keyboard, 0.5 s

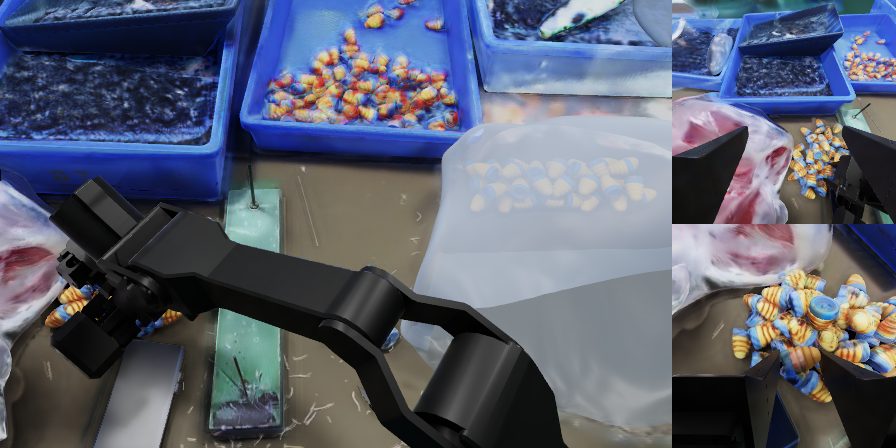R -242 584 336, -48 82 31, 55 0 84, 32. L -343 341 357, 2 64 77, 100 1 -4, 86. Camera 632, 0 79 61, 100 0 0

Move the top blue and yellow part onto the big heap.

R> r1 w1 z12
